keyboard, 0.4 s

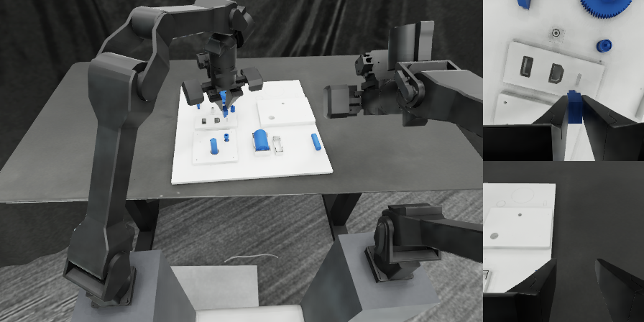R 244 382 495, -7 64 76, 100 1 9, 33. L -52 457 578, -6 99 16, 94 0 34, 9. Camera 533, -1 76 65, 100 1 0

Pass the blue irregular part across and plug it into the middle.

R> x1 L> a20 f19 w14 k5 e13 l7 x6
